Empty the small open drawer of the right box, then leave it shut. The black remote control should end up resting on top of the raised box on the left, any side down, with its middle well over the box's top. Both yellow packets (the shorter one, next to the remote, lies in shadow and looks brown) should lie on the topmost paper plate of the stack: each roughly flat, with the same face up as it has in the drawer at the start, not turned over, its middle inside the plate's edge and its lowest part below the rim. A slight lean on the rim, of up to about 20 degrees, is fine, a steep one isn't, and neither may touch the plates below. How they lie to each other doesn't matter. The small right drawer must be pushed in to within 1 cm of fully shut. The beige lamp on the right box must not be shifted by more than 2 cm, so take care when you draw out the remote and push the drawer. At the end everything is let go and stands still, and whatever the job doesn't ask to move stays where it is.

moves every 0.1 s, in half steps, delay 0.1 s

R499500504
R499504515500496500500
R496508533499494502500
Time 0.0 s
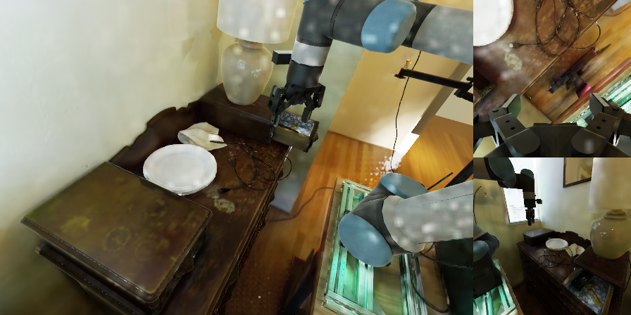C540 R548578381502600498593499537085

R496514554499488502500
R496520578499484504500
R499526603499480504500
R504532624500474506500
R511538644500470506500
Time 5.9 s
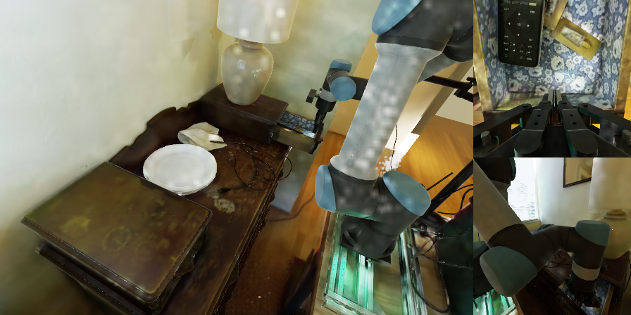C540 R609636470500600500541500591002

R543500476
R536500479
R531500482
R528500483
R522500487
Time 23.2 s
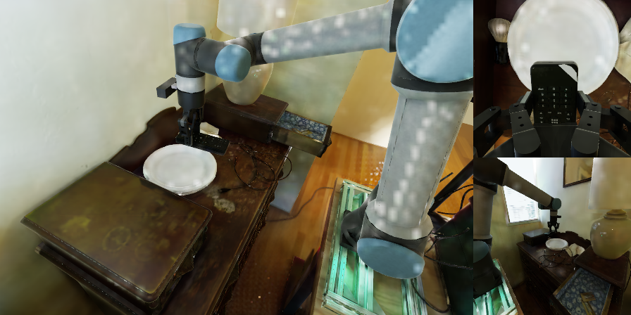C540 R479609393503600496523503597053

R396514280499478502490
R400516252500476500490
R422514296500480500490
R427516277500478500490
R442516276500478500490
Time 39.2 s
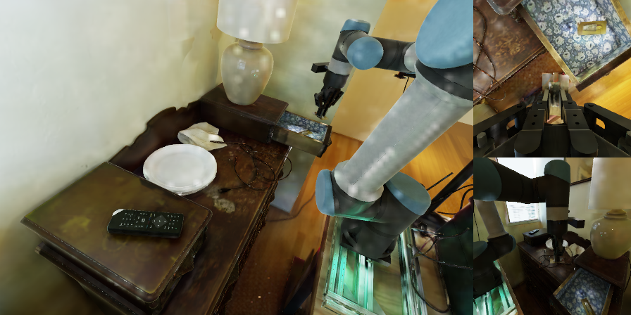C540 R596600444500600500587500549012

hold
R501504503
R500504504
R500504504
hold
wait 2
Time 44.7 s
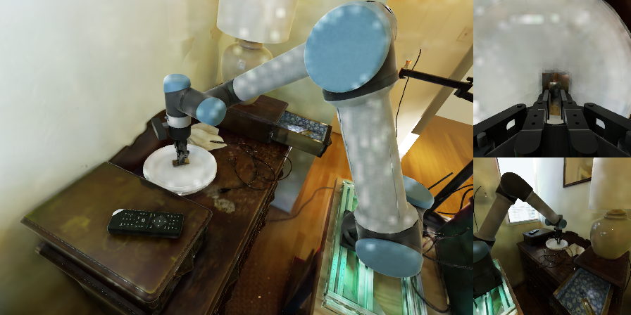C540 R468644409500600500454500589012

hold
hold
hold
R499498502500500500514
R499498502500500500514
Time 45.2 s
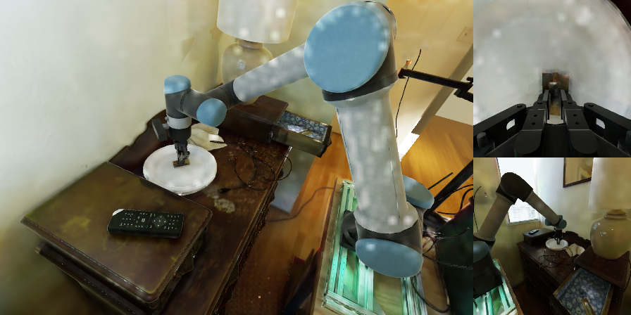C540 R469645409501600500454501589012

R499498502500500500514
R499498502500500500514
R499498502502500501507
hold
hold
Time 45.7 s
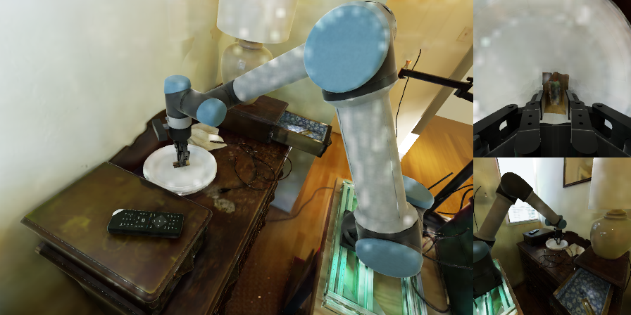C540 R469645409501600500454501589026

hold
hold
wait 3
R506472496
R512446492
R537418482
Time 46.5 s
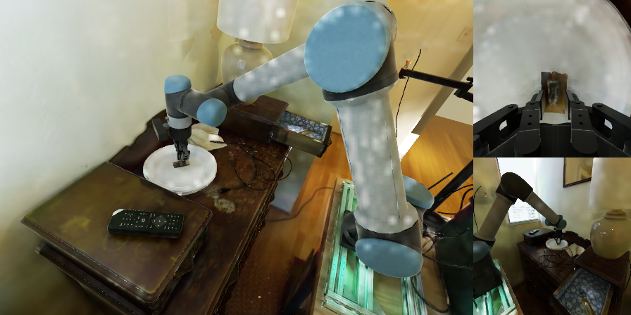C540 R469644409500600500454500589026

R562396472
R585384464
R599378459
R609376456
R613374456
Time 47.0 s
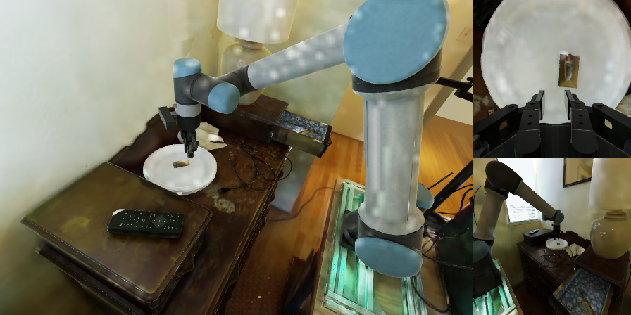C540 R478629405500600501454500589026

R614374454
R616374455
R612378455
R609382456
R583412468
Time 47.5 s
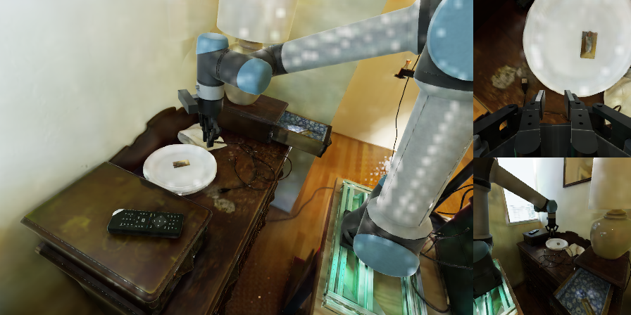C540 R495610398500600501454500589026

R555442478
R532468489
R517484496
R509492499
R506496502
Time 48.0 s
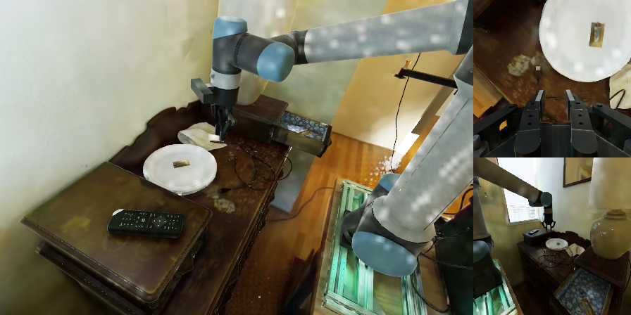C540 R503601394500600501454500589026

R504498501
hold
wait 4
R501504509
R514506535497498501500
R533512575
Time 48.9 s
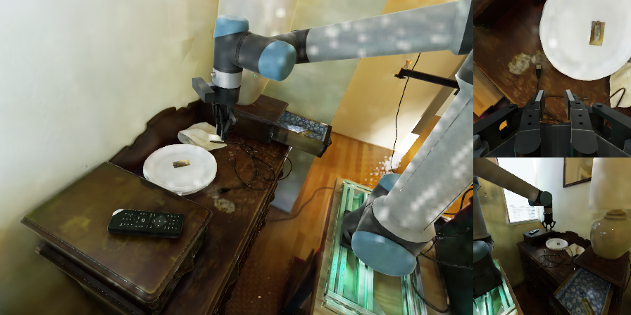C540 R504601395500600500454500589026

R561518620
R593524664496498500500
R628530701493498502500
R610526665
R638530682495498502500
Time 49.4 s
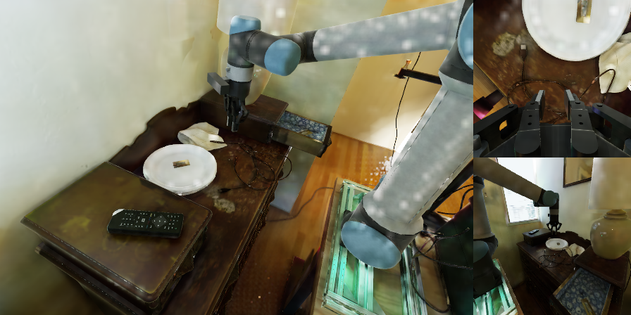C540 R514603414500600499453501588026

R672534693495498502500
R644528654
R682532666494498504500
R716534669496496505500
R678528633496498505500
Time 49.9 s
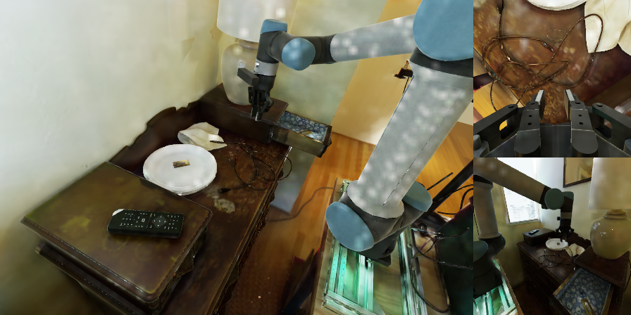C540 R537607440499600496452503588026

R712532635496498505500
R736534627497498507500
R692528597498498506500
R714530589497498507500
R724530575499498508500
